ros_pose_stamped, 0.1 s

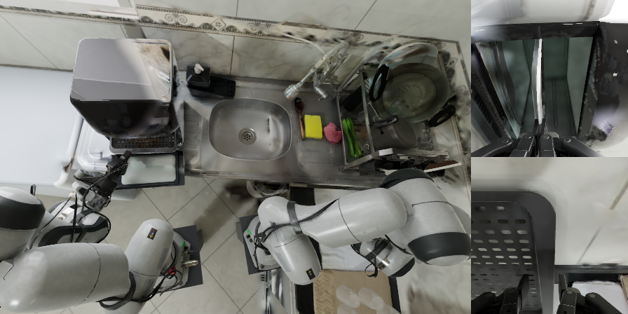R -134 -821 25, -13 -59 -80, -98 21 0, 40. L 395 306 147, 79 -61 -2, -2 -6 100, 4. Camera 97 -13 1014, 25 -12 -96, -16 -98 8
right_pose: {position: {x: -0.1335, y: -0.8213, z: 0.0252}, orientation: {x: 0.596, y: -0.738, z: 0.199, w: 0.245}}
right_gripper: {position: 0.0401}
left_pose: {position: {x: 0.3948, y: 0.3063, z: 0.1467}, orientation: {x: 0.649, y: 0.298, z: 0.326, w: 0.619}}
left_gripper: {position: 0.0037}

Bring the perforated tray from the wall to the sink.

right_pose: {position: {x: -0.1385, y: -0.8306, z: 0.0190}, orientation: {x: 0.598, y: -0.737, z: 0.195, w: 0.245}}
right_gripper: {position: 0.0397}
left_pose: {position: {x: 0.4354, y: 0.3056, z: 0.1395}, orientation: {x: 0.644, y: 0.304, z: 0.316, w: 0.627}}
left_gripper: {position: 0.0002}
